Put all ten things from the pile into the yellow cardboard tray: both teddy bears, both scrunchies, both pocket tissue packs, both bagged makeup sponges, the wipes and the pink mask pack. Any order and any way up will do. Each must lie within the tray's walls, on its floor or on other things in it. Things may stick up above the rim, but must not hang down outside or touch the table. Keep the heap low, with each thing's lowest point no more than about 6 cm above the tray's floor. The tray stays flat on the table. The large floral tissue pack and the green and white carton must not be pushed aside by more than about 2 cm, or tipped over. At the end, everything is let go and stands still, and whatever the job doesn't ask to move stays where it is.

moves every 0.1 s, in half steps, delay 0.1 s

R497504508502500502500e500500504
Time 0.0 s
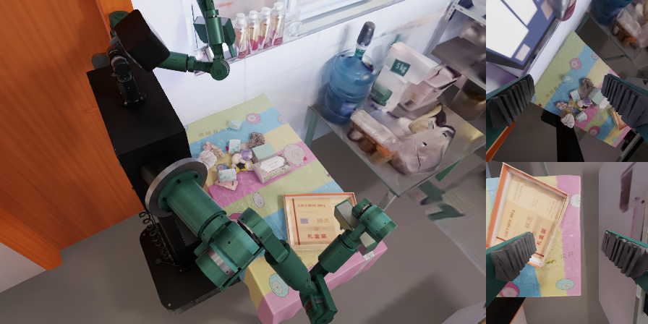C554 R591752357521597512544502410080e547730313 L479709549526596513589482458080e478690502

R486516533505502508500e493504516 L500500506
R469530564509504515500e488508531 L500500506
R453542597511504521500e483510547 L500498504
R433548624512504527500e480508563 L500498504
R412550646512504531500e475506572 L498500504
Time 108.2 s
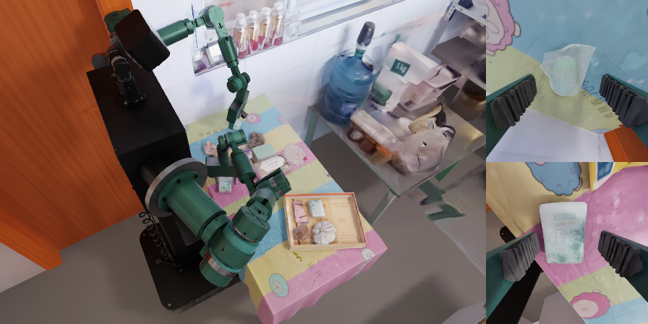C554 R481799442501600507600499499072e514715377 L488797531483598507461500408075e472663546

R500506500 L498508500
R500506500 L498510502
R500506500 L498508502
R500506500 L498506500
R500506500 L498506500
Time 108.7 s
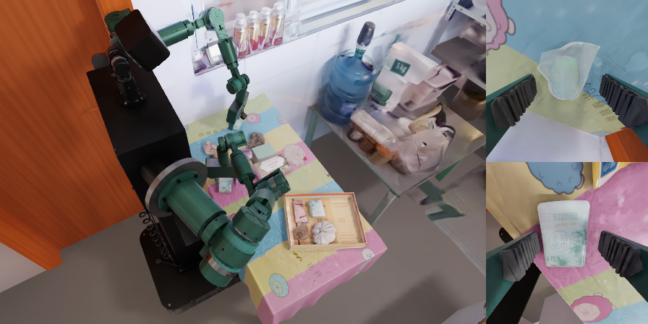C554 R481800442501600507600499499072e513716377 L487799531483598507461500408075e472664546

R500506500 L498506500
R500504502 L500506500
R500504502 L500506500
R500504500 L498504500
R498504500 L498504500
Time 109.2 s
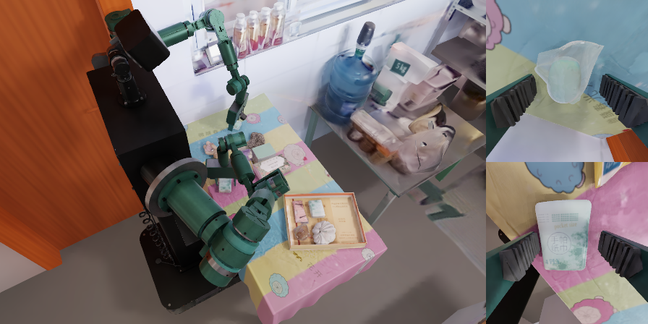C554 R481802442501600507600500499072e513716377 L487800531483598507461500408075e472666546

L500506502
R500504500 L498506502
R500504500 L498504500
R500504500 L500504500
R500504500 L500506500
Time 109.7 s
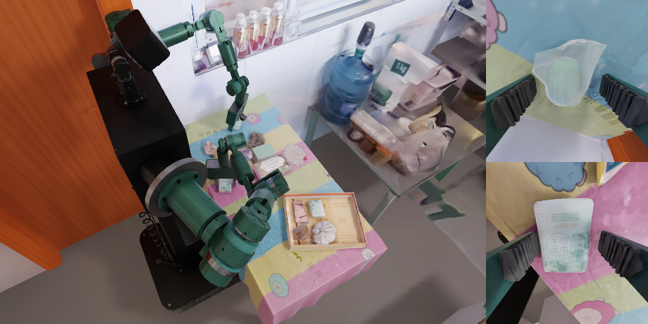C554 R481803442501600507600499499072e513716377 L487801531483598507461500408075e472667545

L500506500
R500502500
hold
hold
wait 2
R500500500500500500460 L498500500500500500460
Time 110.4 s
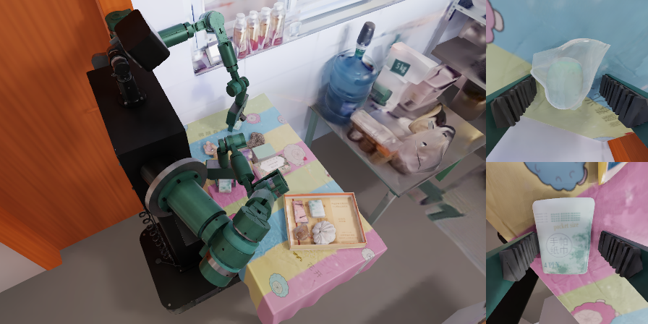C554 R481803442501600507600499499072e512716377 L487802531483598507461500408075e472667545

R500500500500500500460 L500500500500500500460
R500500500500500500460 L500500500500500500460
R500500500500500500460 L500500500500500500460
R500500500500500500460 L500500500500500500460
R500500500500500500460 L498500500500500500460
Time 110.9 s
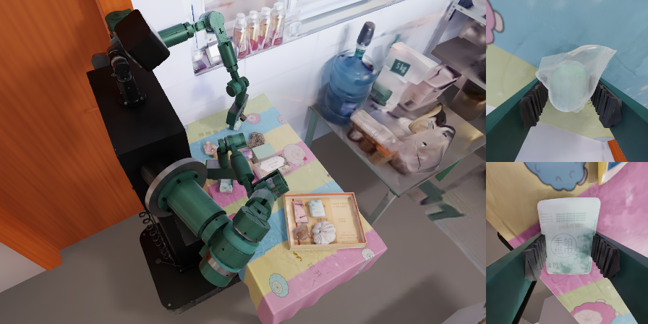C554 R481803442501600507600499499047e513716377 L487802531483598507461500408046e472667545

R500500500500500500460 L500500500500500500460
R500476500 L500486500
R500450500 L500470500
R516426497 L502454500
R533414492 L502444502
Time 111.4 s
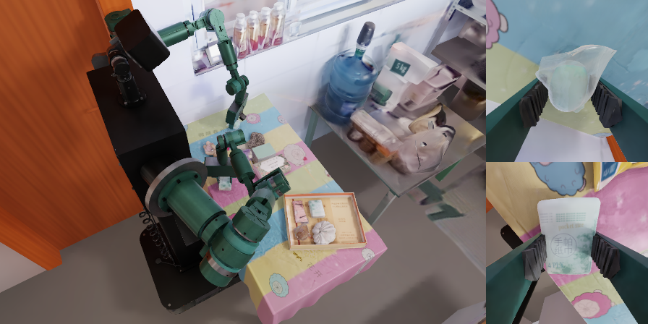C554 R480794442500600507600500500047e517714377 L486797531483598507460500408046e471662546

R557420484 L502438502
R570428479 L502438502
R578432475 L502438500
R576430477 L502438500
R545460487 L502464500
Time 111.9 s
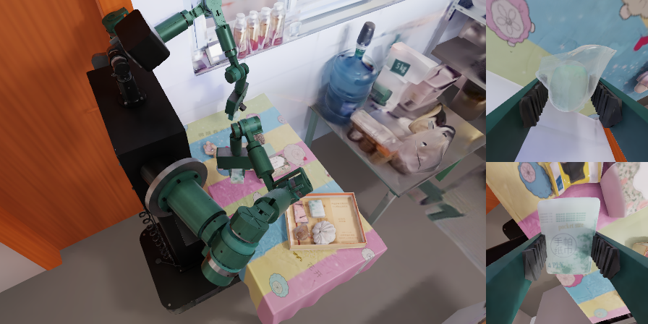C554 R497774437500600507600500499047e530710374 L487781531483598508460500408046e470651549

R514490497 L502490500
hold
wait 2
R512506499e506500494
R543520493498498502490e523502482
R581536484496494504490e542502467
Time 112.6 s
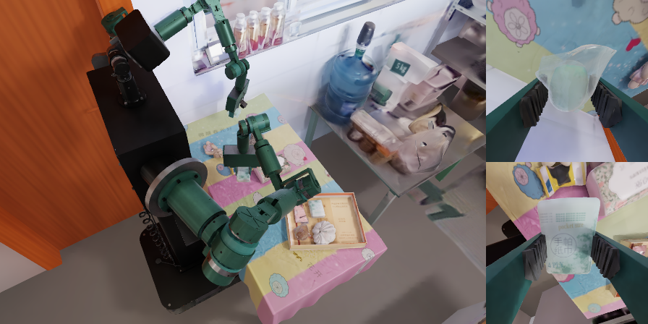C554 R503774436500600506600500501047e538708370 L487779531484598508460501408046e469648549

R620548474494494504490e560502450
R651552464496496502490e569498437
R672552452498496502490e575494425
R685546441e574488419
R685536435502500498490e568484417
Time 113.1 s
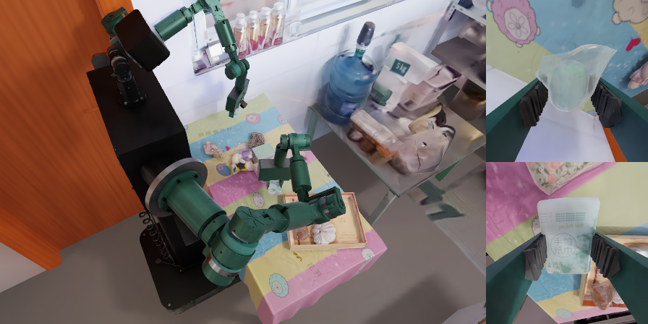C554 R537786427497600503600503507047e551708357 L487779531484598508460501408046e469648549

R675524432504498496490e560482420
R653514435504500496490e549480429
R618506446504502496490e536482446
R571502465e520490467
R527500486e507496488
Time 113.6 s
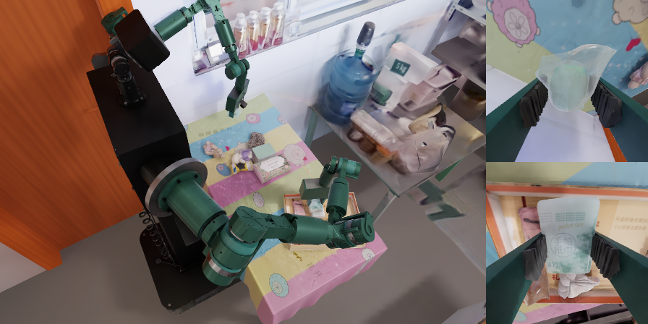C554 R577791410500600506600500507047e565704339 L487779531484598508460501408046e469648549

R504500498
hold
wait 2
L505502484500510500490e507502490
L517508435496536496490e522510465
L525514365490568493490e539522433
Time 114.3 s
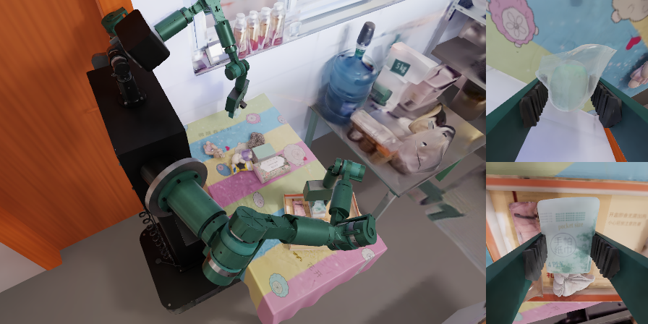C554 R578791410499600506600500507047e565703338 L489780526485599509451500413046e471650544

L518518303487592491490e549534403
L495518257481602489490e546544385
L464510235475604488490e538548380
L440500245471594490490e526544390
L430490291472574492490e514536409
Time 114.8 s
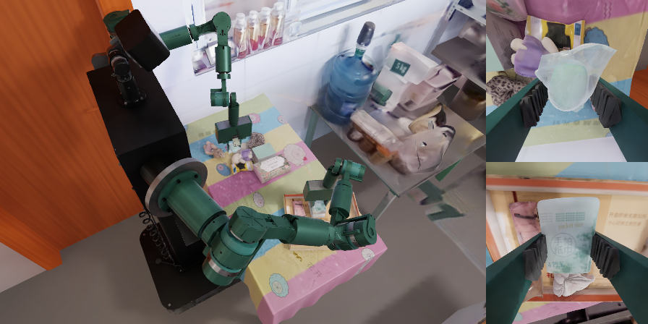C554 R578791410499600506600500507047e565703338 L487783471498600498403498476046e480657523

L449490372482544495490e506522444
L477496450494518498490e502510478
L497498492
hold
hold
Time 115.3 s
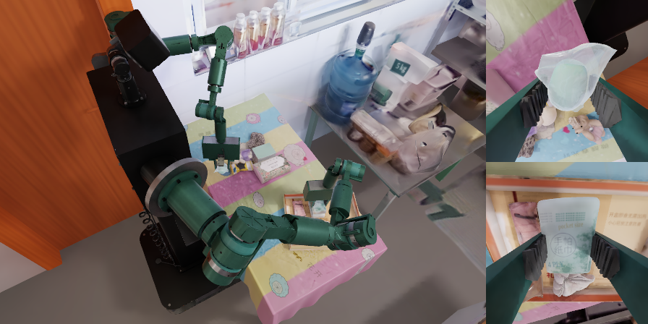C554 R578791410499600506600500507047e565703338 L477782448499599488400499504046e482663511

hold
R500502500 L500508500
R500504500 L500516500
R500504500 L500518498
R500504500 L500520500
R500504500 L500520500
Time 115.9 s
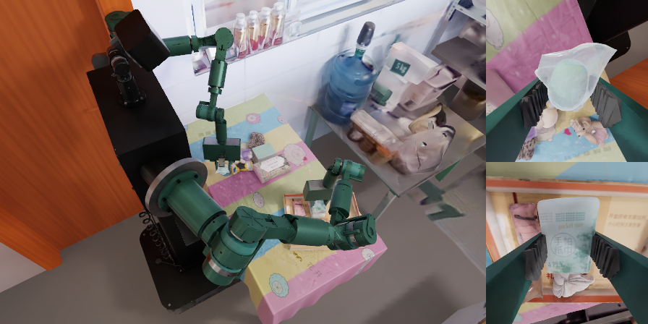C554 R578791411500600507600500507047e565704338 L478785448499599488400500504046e482665511

R500506500 L498520500
R502506500 L500518500
R500504500 L500518500
R500504500 L498520500e496524504
R500504500 L498514498e498520506
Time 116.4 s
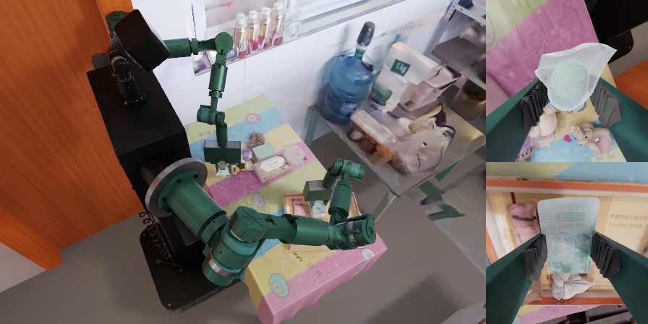C554 R578792411500600507600500507047e565704339 L478790448499599488400500504046e481669511

R500504500 L498514500
R500504500 L500516500
R500504498 L500514500
R500504498 L498514500
R500504500 L500512500
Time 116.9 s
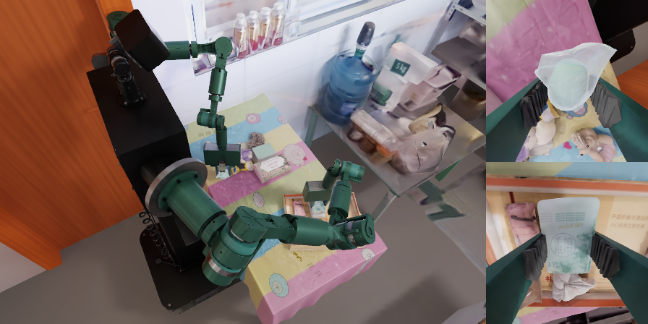C554 R578793411499600507600500507047e565704339 L478793448499599488400500504046e481673511

L500512500
R500502500 L500510500
R500504500 L500508500
L500508500
L500508500
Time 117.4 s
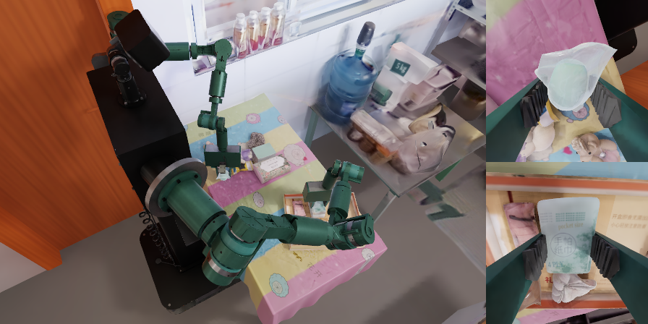C554 R578793411500600507600500507047e564704339 L479796448499599488400500504046e480675511

R502502498 L500506500
L500506500e495514508
R500502500 L498506500e495514508
L498506498
L500504500
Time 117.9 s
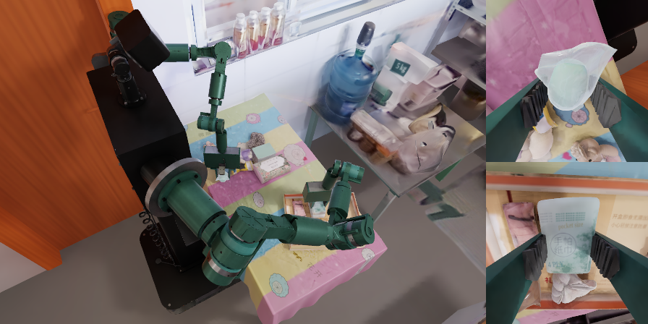C554 R578794411500600507600500507047e564705339 L478797448499599487400500504045e480678511

R500502500 L500504500
L500506500
L500506500
R500502500 L500504500
L500504500
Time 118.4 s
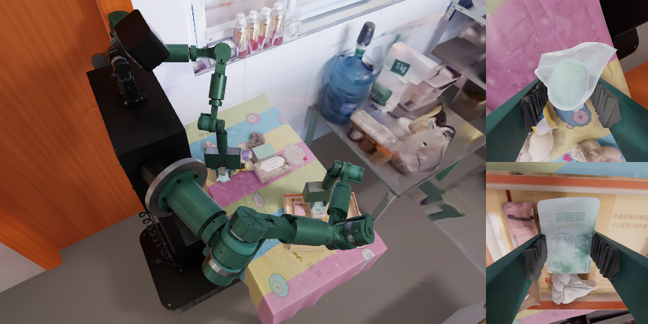C554 R578794411500600507600500507047e564705339 L478799448499599488400500504045e480679511

L500504500
R500502500 L500504500
L500504500
hold
hold
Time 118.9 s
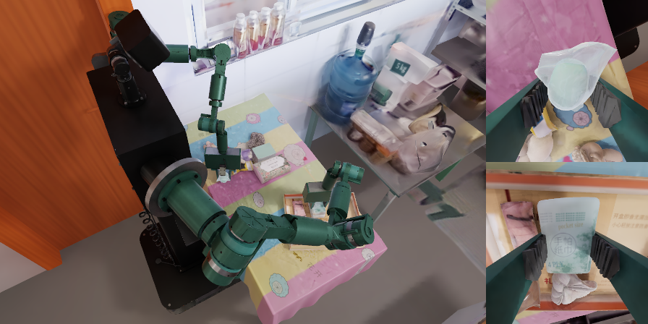C554 R578794411500600507600500507047e564705339 L478800448499599488400500504045e480679511

hold
hold
R500500500500500498516 L500500500500500500516
R500500500500500498516 L500500498500500500516
R500500500500500500513 L500500500500500500513
hold
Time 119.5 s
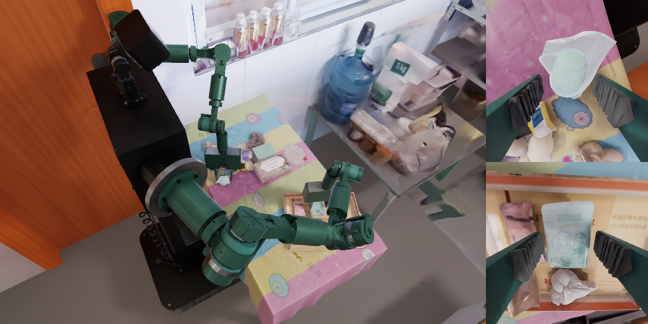C554 R578794411500600507600499507062e564705339 L478800448499599488400500504061e480679511

hold
hold
hold
R500480500 L500476502
R500460498 L500450506
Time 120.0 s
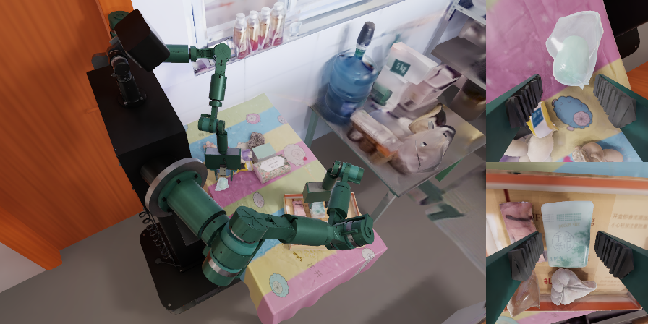C554 R578794411500600507600500508062e564704339 L478799448499599488400500504061e480678511

R492438499 L509428519
R488426499 L516416533
R469430508 L527422550
R455440513 L534430561
R445444516 L537432567
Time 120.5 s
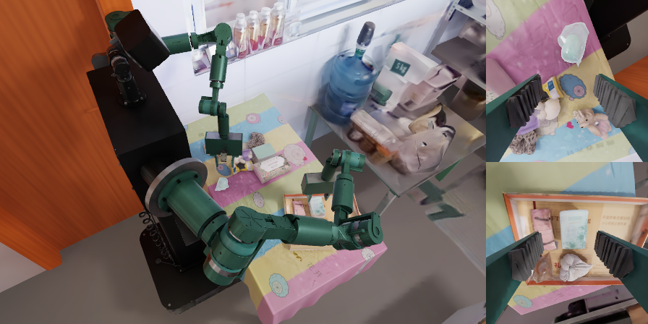C554 R573778411500600507600499507062e568700337 L481781456499599487400500505061e481663520

R443444518 L537432567
R467468512 L521462538
R492492503 L505490510
hold
hold
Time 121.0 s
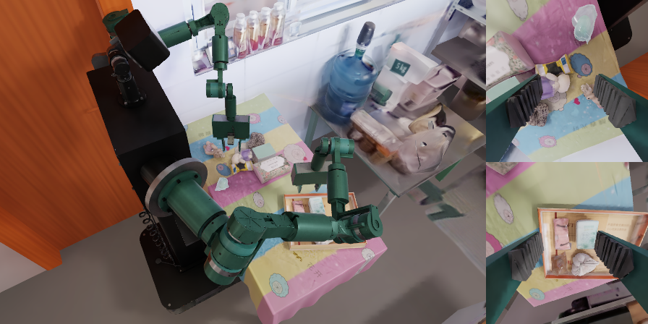C554 R564769415500600507600499508062e568697341 L487770467500599488400500504061e478653530

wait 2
L510506507e500502502
L532518530504496498500e497510508
L558534560508492499500e497520514
L574548587510490501500e495528518
L579554608512488501500e495532520
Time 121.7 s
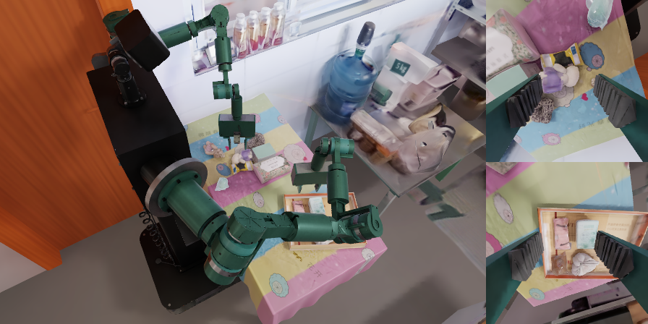C554 R564769415500600507600499508062e568697341 L498777477501600492400501501061e477656532

L576554622512488501500e492532522
L567548627512490501500e493532520
L552540618510490501500e493528520
L535530595506492500500e493522516
L520518558e495514508
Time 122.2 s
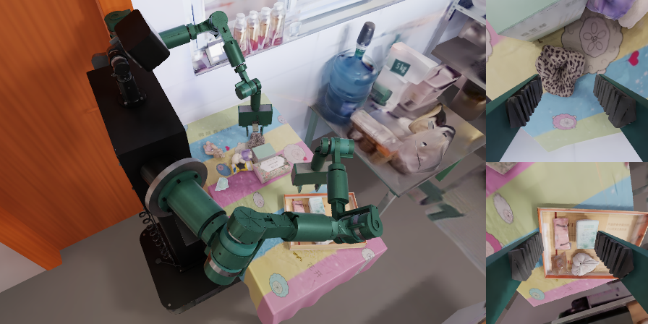C554 R564769415500600507600499508062e568697341 L515788508500600502400501493061e476663536

L506508523e498506502
L502502504
hold
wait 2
R490508505e493504510
R458528521498502502500e478520531
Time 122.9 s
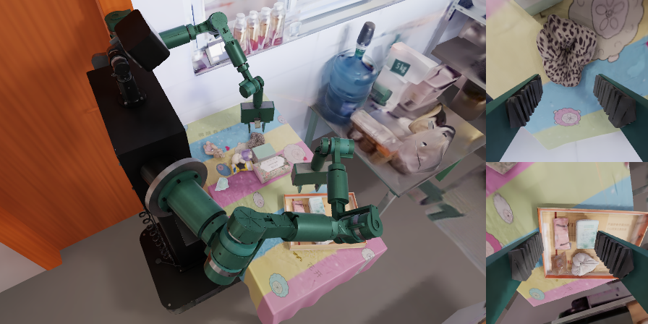C554 R564769414500600507600499507062e565699344 L516789511500600502400501492061e476664537

R413552542494506502500e452536559
R368570557494508502500e426550579
R333574566496508502500e404556587
R309568567498508502500e383554590
R293554568500506500500e370546587
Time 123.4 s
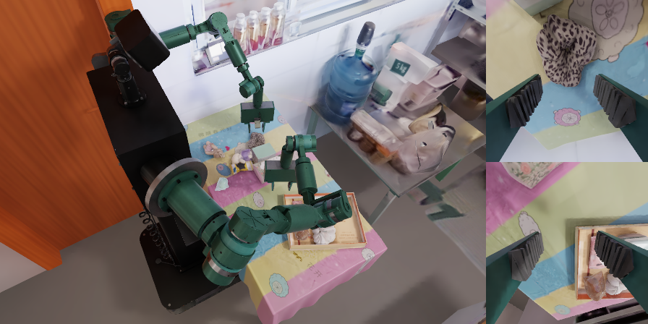C554 R529787429500600502600500498062e547709359 L516789511500600502400501492061e476664537

R289536561504506500500e362534579
R302514554506506500500e369520565
R328500544506506500500e384508552
R367490535508504501500e409500536
R420490520e447500518
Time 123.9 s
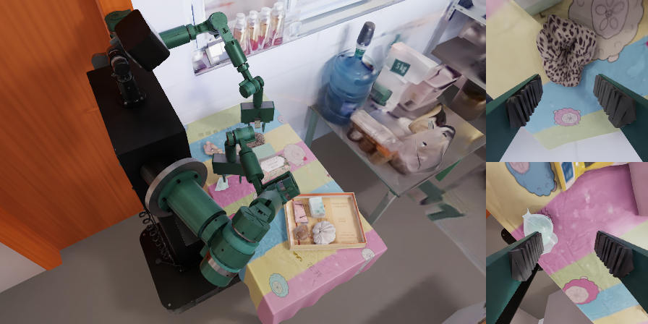C554 R485791441500600507600500493062e519715375 L516789511500600502400501492061e476664537

R467494508e477498508
R494500502
hold
hold
hold
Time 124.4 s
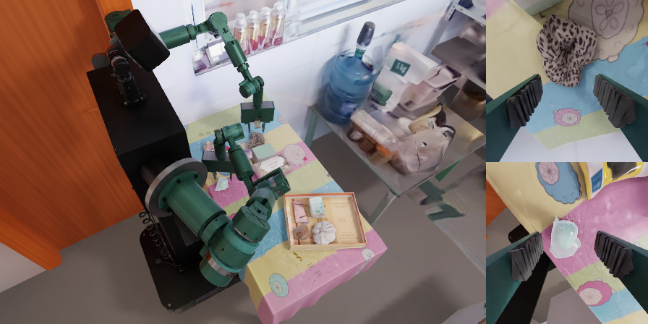C554 R478790443500600508600500493062e513715377 L516789511500600502400501492061e476664537

hold
R498506498500504500514 L502508502500498500519
R496514496500506500514 L502514504500496500519
R496516496498506500506 L502518506500494500511
R496516498498508500500 L502518506498494500500
R494516498500508500500 L502518506498494502500
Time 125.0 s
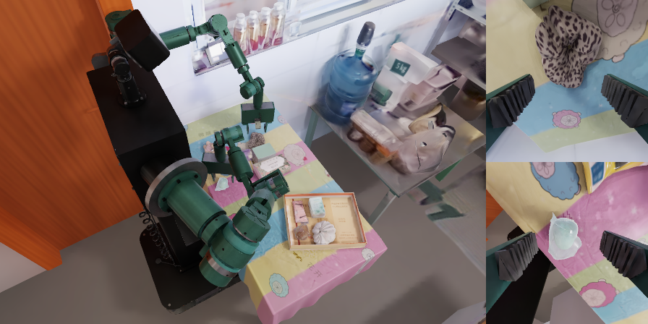C554 R478793442501600507599500488076e512716377 L516792512500600502401501489080e475666537

R496510498 L502510504
R500510500 L500512502
R500512500 L500516500
R500514500 L498516500
R500512502 L498514500
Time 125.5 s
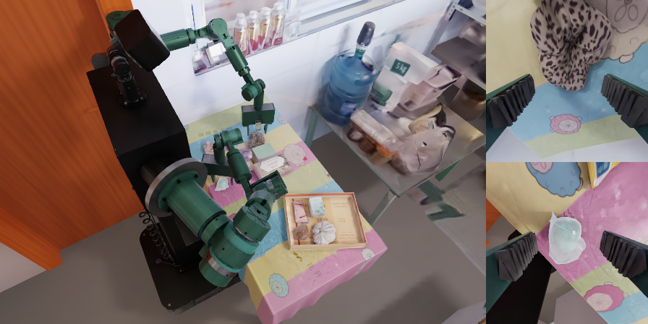C554 R478797442501600507599500485076e511717376 L516796513500600501401500486080e475670537

R500510500 L500512500
R500510500 L500512500
R498508500 L500510500
R500508500 L500508500
R500508502 L500508500
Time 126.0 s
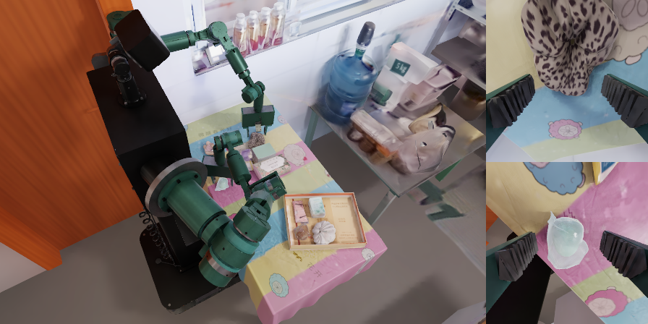C554 R478799442501600507599500485076e510717376 L516799513500600501401500487080e475673536

R500506502 L500508500
R500506500 L500508500
R500506500 L500506500
R500504500 L498506500
R500504500 L500504500
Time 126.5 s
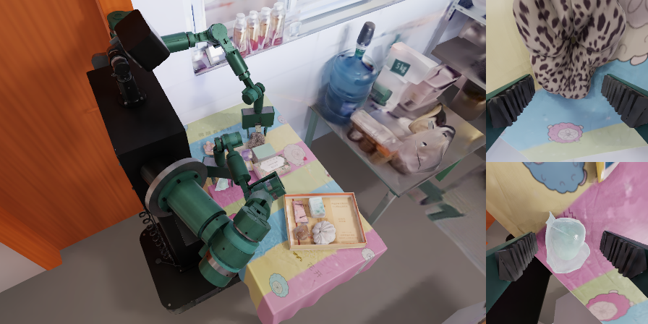C554 R478801442501600507599500485076e510717376 L516801513500600501401500486080e475674535

R500504500 L500504500
R500504500 L500506500
R500504502 L500506500
R500506500 L500504500
R500504500 L500504500
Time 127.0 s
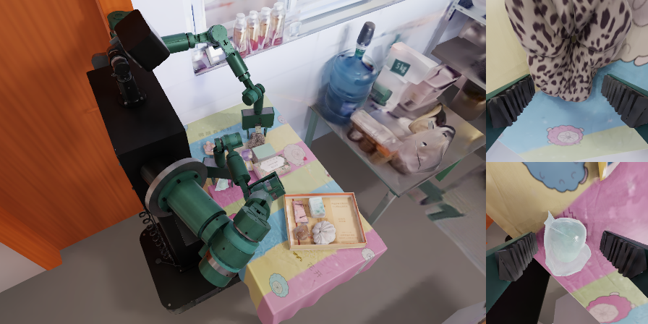C554 R478802442501600507599500485076e509717376 L516802513500600501401500486080e475676535

R500504500 L500506500
R500504502 L500506500
R500504500 L498504500
R498504500 L500504500
hold
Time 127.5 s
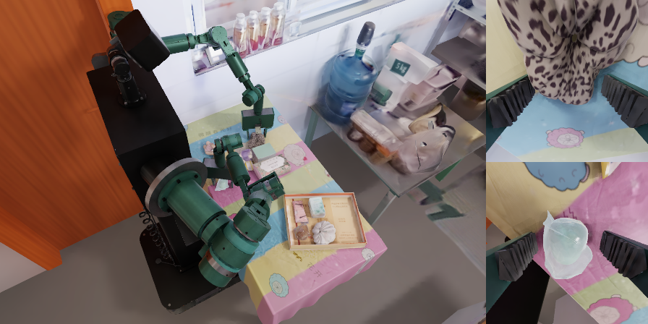C554 R478803442501600507599500485076e509718376 L516803513500600501401500487080e475677535

hold
hold
hold
R500500500500500500460 L500500500500500500460
R500500500500500500460 L498500498500500500460
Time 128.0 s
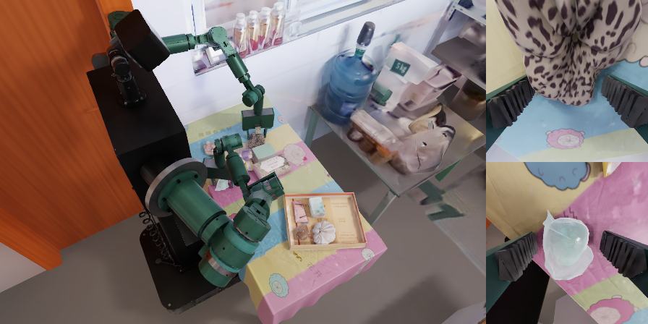C554 R478803442501600507599500485067e509718376 L516803513500600501401500487071e475677535

R502500500500500500460 L500500498498500500460
R500500500500500500460 L502500500500500500460
R500500500500500500460 L500500500500500500460
R500500500500500500460 L498500502500500500460
R500500500500500500460
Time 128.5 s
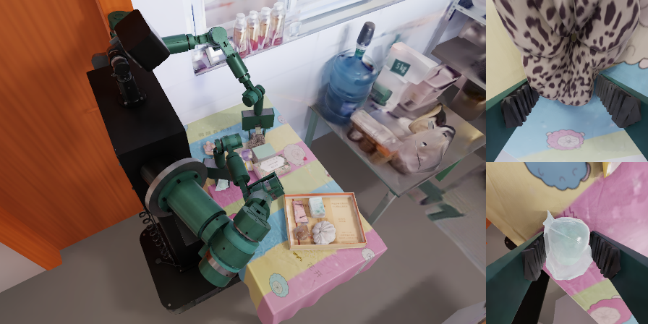C554 R478803442501600507599500485048e509717376 L516803513499600501401500487065e475676535

R500474500 L500478502
R500450500 L498458506
R512432497 L494440500
R523420490 L487428491
R544426479 L479430479
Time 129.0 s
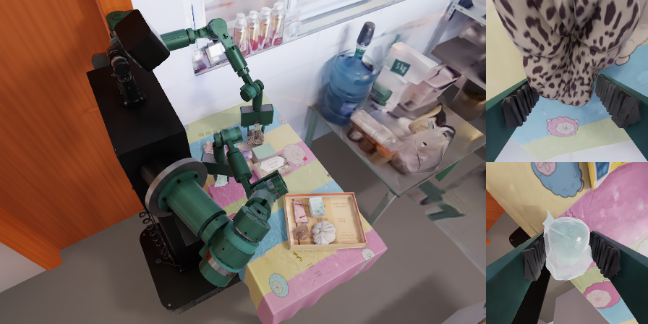C554 R479789441501600507599500486048e515716376 L514792511499600500401499487065e475667537

R556436470 L476436470
R565440466 L471440460
R562440468 L469442456
R563440466 L469444454
R563440466 L469446454
